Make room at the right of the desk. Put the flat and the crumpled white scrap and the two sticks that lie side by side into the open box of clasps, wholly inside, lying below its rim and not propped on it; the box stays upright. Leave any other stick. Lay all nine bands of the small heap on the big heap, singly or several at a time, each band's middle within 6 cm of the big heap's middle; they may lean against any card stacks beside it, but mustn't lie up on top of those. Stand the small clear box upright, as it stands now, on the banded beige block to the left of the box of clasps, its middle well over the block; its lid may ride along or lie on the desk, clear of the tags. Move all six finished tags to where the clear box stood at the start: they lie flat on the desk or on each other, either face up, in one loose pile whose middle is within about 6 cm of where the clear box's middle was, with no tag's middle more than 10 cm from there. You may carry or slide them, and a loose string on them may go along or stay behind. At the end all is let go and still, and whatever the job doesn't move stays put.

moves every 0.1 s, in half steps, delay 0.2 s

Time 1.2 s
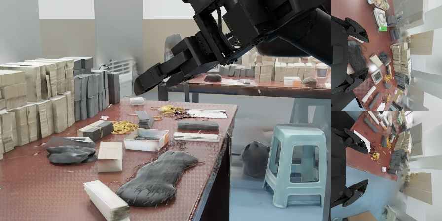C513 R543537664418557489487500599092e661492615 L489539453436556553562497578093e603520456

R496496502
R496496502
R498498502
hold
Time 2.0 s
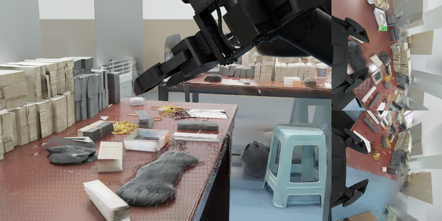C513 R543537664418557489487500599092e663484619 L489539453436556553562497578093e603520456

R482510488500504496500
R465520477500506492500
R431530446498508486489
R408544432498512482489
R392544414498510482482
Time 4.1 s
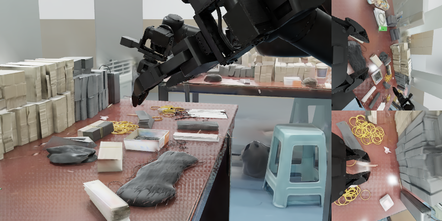C513 R472581613468594512535500594033e567521623 L489539453436556553562497578093e603520456

R498496500
R498496500
R496496500
R496498498
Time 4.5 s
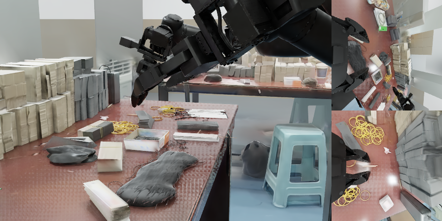C513 R472581613468594512535500594033e567520624 L489539453436556553562497578093e603520456

R498498498
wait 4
R500504500
R500506500
R500510498
R502512498
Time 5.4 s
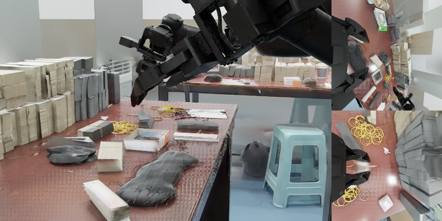C513 R471580613467594512535500594033e567520624 L489539453436556553562497578093e603520456

R504512500e498492514
R504512500498498498495e498492516
R502510502500498498495
R500508500500498498494
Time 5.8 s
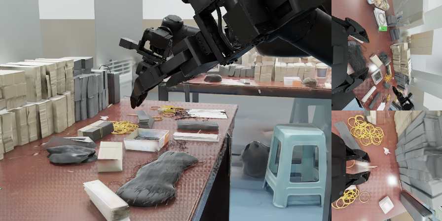C513 R471582613467594512535501594032e567520625 L489539453436556553562497578093e603520456

R500510500
R498510500
R500510502
R500508500
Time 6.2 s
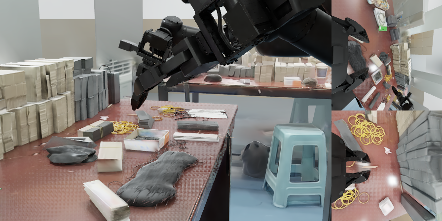C513 R471584613468594511533500594026e567519626 L489539453436556553562497578093e603520456

R500508500
R500510500
R502510500e502496510
R502508500e502496510
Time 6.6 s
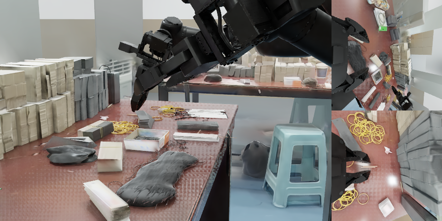C513 R471585613468594511534500594026e567519626 L489539453436556553562497578093e603520456

R502508502
R500506502
R500508504
R500508504
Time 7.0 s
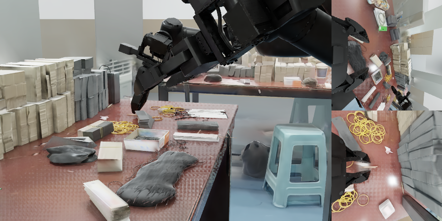C513 R471586612468594511533501594026e567519627 L489539453436556553562497578093e603520456

R500506504
R500506502
R500508502
R500508502
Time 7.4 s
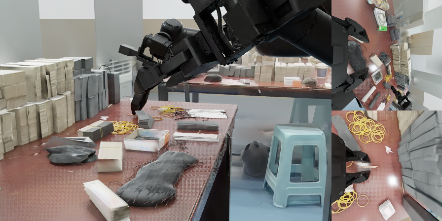C513 R471588612468594511533501594026e567519627 L489539453436556553562497578093e603520456

R502508502
R502508502
R502508502
R502510502
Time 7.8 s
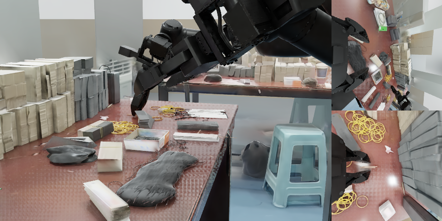C513 R471589612468594511533501594026e567519627 L489539453436556553562497578093e603520456

R500500500
R500500500500500500500
hold
hold
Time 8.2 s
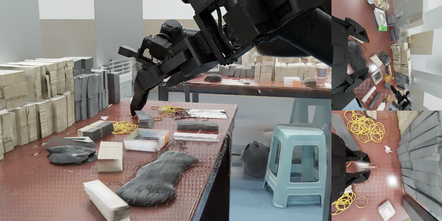C513 R471589612467594511534501594026e567519627 L489539453436556553562497578093e603520456

R502502502500500500495
R502502502500500500495
R502502502500500500490
R500500500500500500490
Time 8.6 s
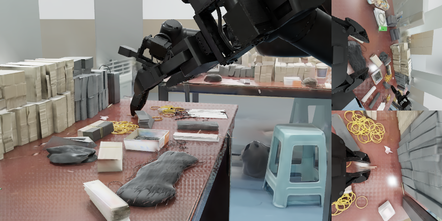C513 R470589612467594511533501594024e567519627 L489539453436556553562497578093e603520456

R500502500500500500490
R500502500500500500492
R502502500500500500494
R502502500500500500495
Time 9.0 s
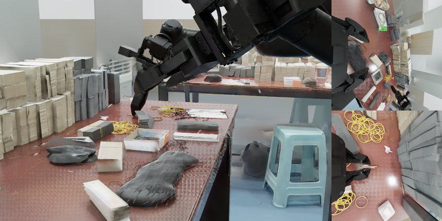C513 R470588612467594511533501594012e567519627 L489539453436556553562497578093e603520456

R502500498500500500495
R502500498500500500495
hold
hold
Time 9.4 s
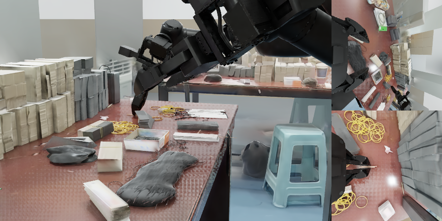C513 R470589612467594511534501594005e567519627 L489539453436556553562497578093e603520456

hold
R500492500500500498505
R500482500
R496466496
R494454492
R490466492
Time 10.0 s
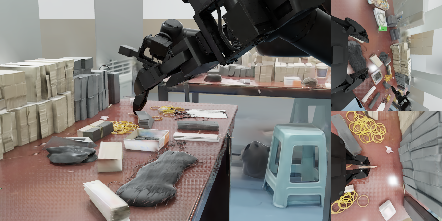C513 R472587612469594511533500594005e567519627 L489539453436556553562497578093e603520456

R490484498
R494492502
R494494502
R494494502
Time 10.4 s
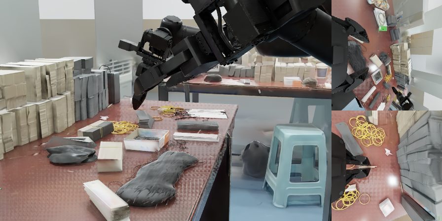C513 R471583611468594511533500594005e566519626 L489539453436556553562497578093e603520456

R496494500
R498496500
hold
hold
hold
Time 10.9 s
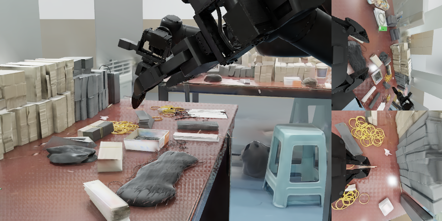C513 R471582611468594511534500594005e566519626 L489539453436556553562497578093e603520456

R502468480500494502500
R503436462500488502500
R492426422498474502500
R484432396500466502500
R473460373500458500500e436466487
R467488365500454500500e426456484
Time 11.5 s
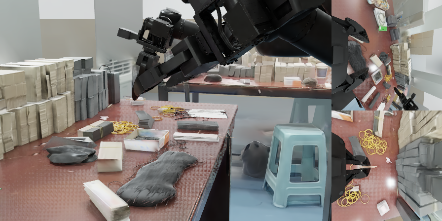C513 R471571601466594507522501598005e562517624 L489539453436556553562497578093e603520456

R467500373504454500500
R467500369504456500500
R469500367502456500500
R471500369502454500500e423430448
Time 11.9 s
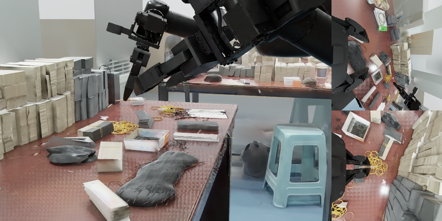C513 R465568573465594495490501599005e548510618 L489539453436556553562497578093e603520456

R497500372504450500500e435434457
R519498382508448502500
R564504397504450502500
R594504412502452502500
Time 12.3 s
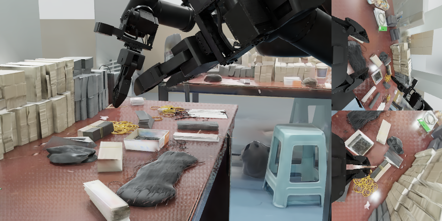C513 R462567545469594484457502590005e535500608 L489539453436556553562497578093e603520456

R593526438502460500500e504504508
R577542452502470500500e500498510
R542560485504484500500
R518570498504494500500
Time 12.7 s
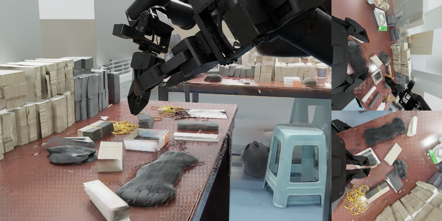C513 R478569527475593475432501573005e534499604 L489539453436556553562497578093e603520456

R504570506
R508566506
R506538504500500498514e500500502
R506518504500500498511e498496504
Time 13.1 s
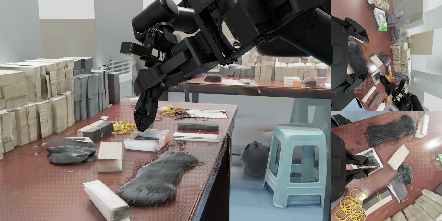C513 R481581526475594475429500570005e535500605 L489539453436556553562497578093e603520456

R498506508502500500508
R498504506
R500504504
R500504504
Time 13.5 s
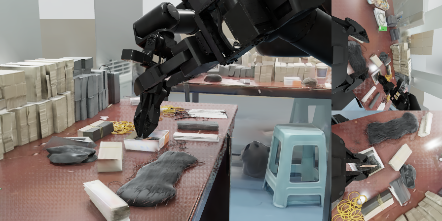C513 R482584525476594475428500570014e535500605 L489539453436556553562497578093e603520456

R500504502
hold
hold
hold
hold
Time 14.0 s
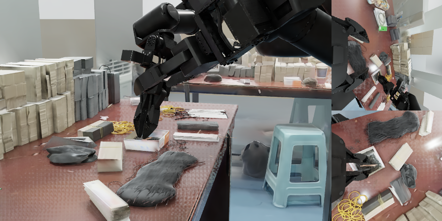C513 R481584526476594475428500570014e535500605 L489539453436556553562497578093e603520456

R498464504
R496430510
R465434551498530504507
R446462593498558506507
R447496623498570502513e541532563
R449500619496568502510e539526557
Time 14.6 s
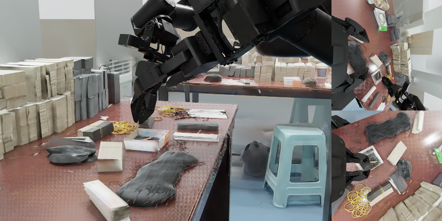C513 R477574533471594480439498579018e536500609 L489539453436556553562497578093e603520456

R445500625498568504514
R445502623498568504510
R447502621496568502513
R447502625496570502509
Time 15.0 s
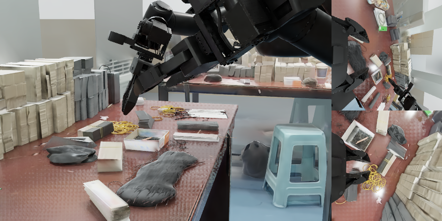C513 R464573562461592498490497599034e544505619 L489539453436556553562497578093e603520456

R445504629498572504514
R447506625500572504510
R456520603498556502511
R466532579498542500506
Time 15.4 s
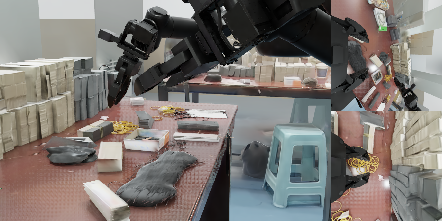C513 R453573584461591515534499594046e547508621 L489539453436556553562497578093e603520456

R477544557500528500505
R483546534500520502500
R492530516500510500500
R502514504e496494504
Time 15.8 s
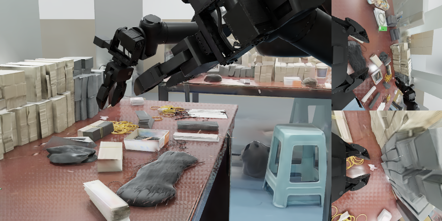C513 R446581600465590525560501580055e546508618 L489539453436556553562497578093e603520456

Re496494508
R498498504
hold
hold
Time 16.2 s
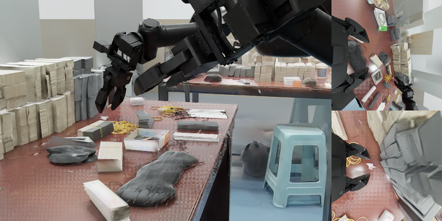C513 R446583600466591526561500579055e545507617 L489539453436556553562497578093e603520456

hold
R494510506500500500495
R488522510500500500495
R492528506500500500491
R498528500500500500493
R500518500500500500490
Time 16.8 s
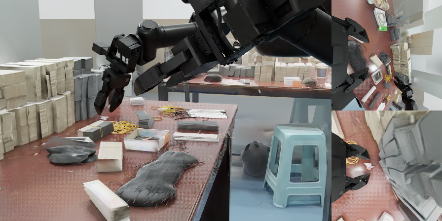C513 R445586602466591525561501579050e544507617 L489539453436556553562497578093e603520456

R502508498502500498490
R502502498502500500490
R500500496500498500490
R502500498500498500490
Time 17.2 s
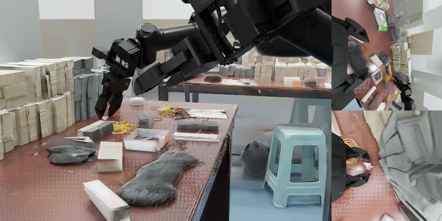C513 R445588602466591526561501579038e543507615 L489539453436556553562497578093e603520456

R502502500500500500490
R502502500500500500490
R502502498500500500495
R502502498500500500495
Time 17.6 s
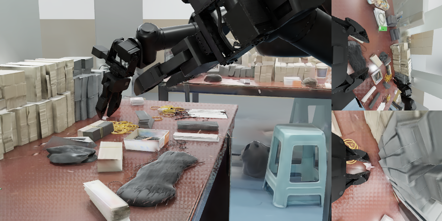C513 R445588602466590525561501579033e543507616 L489539453436556553562497578093e603520456

R502492500500500500495
R502482500500500500505
R502468496
R502460490e498490518
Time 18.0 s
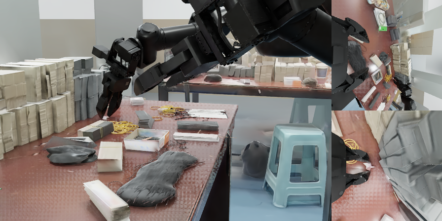C513 R445588602466590526561500579032e544507616 L489539453436556553562497578093e603520456

R500474492e496490514
R496486500
R498496502
R498496500
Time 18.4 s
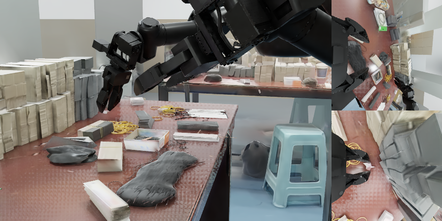C513 R446583600466591525561501579032e544506619 L489539453436556553562497578093e603520456

R498496500
R498496500
R498498502
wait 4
R519490478500488500500
R539482457500478500500
R566476426500466498500
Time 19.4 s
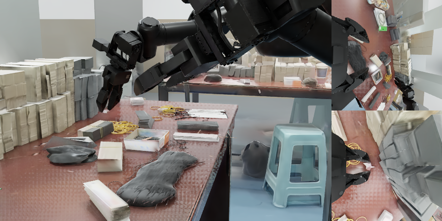C513 R446581600465590525560501580032e545506620 L489539453436556553562497578093e603520456

R582474410500460498500
R580476396500456500500
R573482390500456500500
R565490382500454500500
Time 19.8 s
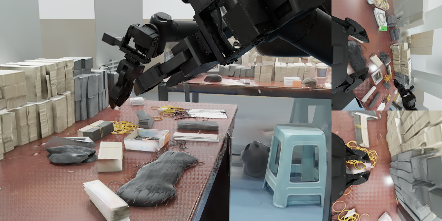C513 R458576586461591517539500592032e550509625 L489539453436556553562497578093e603520456

R557496381500452500500
R551500377500454500500
R545496375500456502500
R545496373500454500500
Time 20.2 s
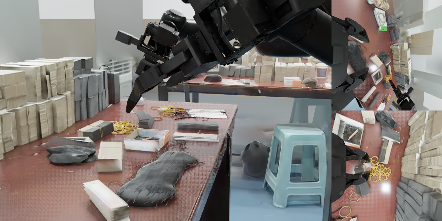C513 R471574563458591503508500600032e551510624 L489539453436556553562497578093e603520456

R545498375500454500500
R543500381500456502500
R543502383500454502500
R532522415502468500500
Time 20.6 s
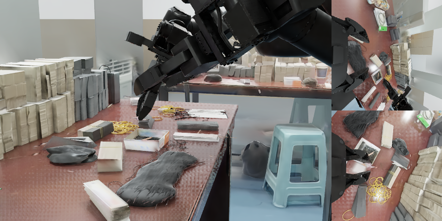C513 R480574537459591489476501597032e546510615 L489539453436556553562497578093e603520456

R517538448502482500500
R508554480502492500500
R504554494
R504534502502500500514
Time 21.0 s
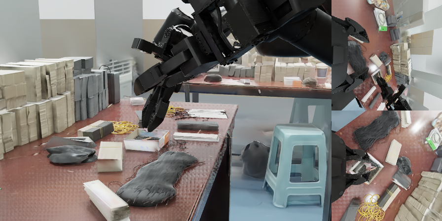C513 R485580521461590481457500590032e543509607 L489539453436556553562497578093e603520456

R506514500502500500511
R502502496500500500508
hold
hold
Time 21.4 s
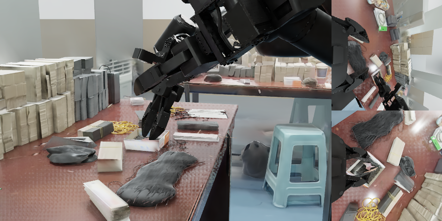C513 R485584522461590482457500590042e544510607 L489539453436556553562497578093e603520456

hold
hold
hold
hold
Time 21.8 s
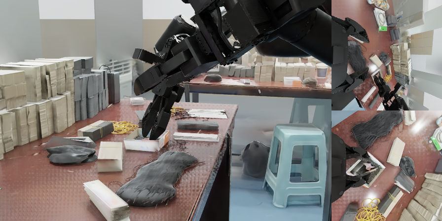C513 R486584521461590482457500590042e544510607 L489539453436556553562497578093e603520456

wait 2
R500464508
R502426516
R500432566498512498500
R503464616500524494500
R509494650502528490500
R515496640500526490500
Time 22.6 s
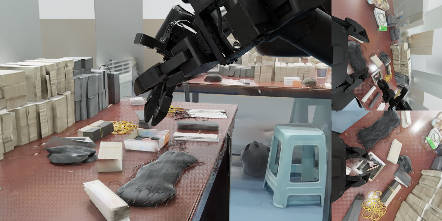C513 R487574530463591484461500592042e545509614 L489539453436556553562497578093e603520456

R513498642500526490500
R513498640500526490500
R513496642502526490500
R513496642502526490500
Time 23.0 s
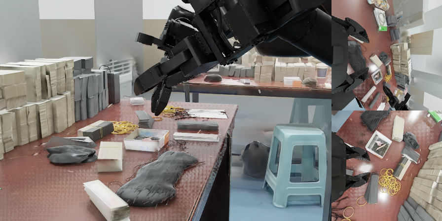C513 R490575559468594491479502598042e555507632 L489539453436556553562497578093e603520456

R513496642502526490500
R513498644502526490500
R513496644502526492505
R513498646502528492505
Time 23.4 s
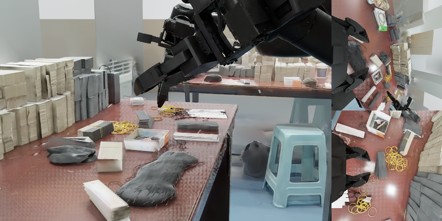C513 R494575591475597498499502600042e566501648 L489539453436556553562497578093e603520456

R513504634502526490505
R513510622502524490500
R508526586500516494500e524496509
R503538560500510498500e516510500
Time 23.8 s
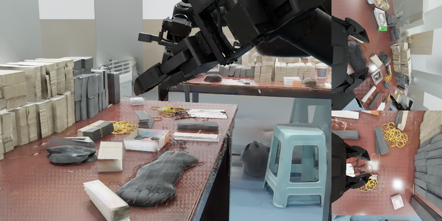C513 R496575614481598502515501599047e574495656 L489539453436556553562497578093e603520456

R505530524
R502508508
R496496500
R498498500
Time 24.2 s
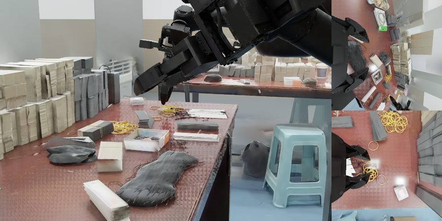C513 R498581625483598503521500598048e577495657 L489539453436556553562497578093e603520456

R498498498
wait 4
R490510502500500500495
R480522504500502500495
R484530506502502500490
R494530504500500500490
R500520502500500498490
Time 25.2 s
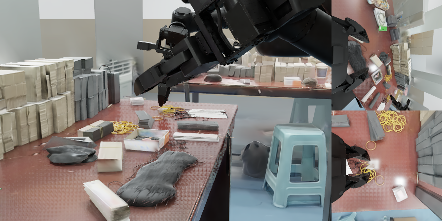C513 R495583625482598503521501598044e575496656 L489539453436556553562497578093e603520456

R504510502502500498490
R502502500500500500490
R500500500500500500490
R502502504500500500490
